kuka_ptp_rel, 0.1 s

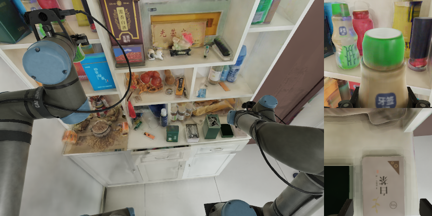R joints -107 -107 -116 -39 93 -13, 488 -582 68, 17 -2 -98, -7 -100 0, 88. L joints -85 -70 -93 -33 101 -3, 518 269 711, 93 26 -26, 27 -96 0, 61. Camera -44 -18 972, 64 -4 -77, -8 -100 -2

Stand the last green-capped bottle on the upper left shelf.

R: GRIP(87.3)
L: PTP_REL {A1 -0.25, A2 -0.12, A3 0.08, A4 -0.01, A5 0.33, A6 -0.11}
L: GRIP(21.3)
